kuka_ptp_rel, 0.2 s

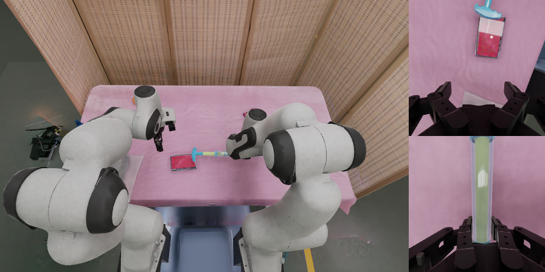R joints 2 6 6 -155 -2 160 54, 401 -189 57, -1 0 -100, -100 -3 1, 26. L joints -8 -19 2 -156 0 136 23, 377 209 188, -2 -1 -100, -96 -27 2, 85. Camera -147 2 1131, 51 1 -86, 4 -100 2

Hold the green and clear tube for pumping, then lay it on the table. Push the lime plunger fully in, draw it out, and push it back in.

R: PTP_REL {A1 -0.83, A2 -1.99, A3 -0.11, A4 -2.79, A5 0.59, A6 0.78, A7 -1.55}
R: GRIP(0.2)
L: PTP_REL {A1 1.87, A2 -2.04, A3 1.33, A4 -0.92, A5 0.71, A6 -1.07, A7 0.86}
L: GRIP(84.9)
